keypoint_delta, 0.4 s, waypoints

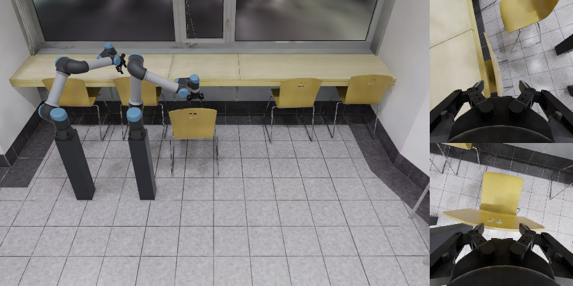R -166 1654 2535, -3 96 28, 98 -3 20, 85. L -871 1614 3033, 33 93 17, -22 24 -95, 85. Camera 1819, 0 64 77, 100 0 0

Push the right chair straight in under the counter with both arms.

R501506433499494520503502492 L500500500
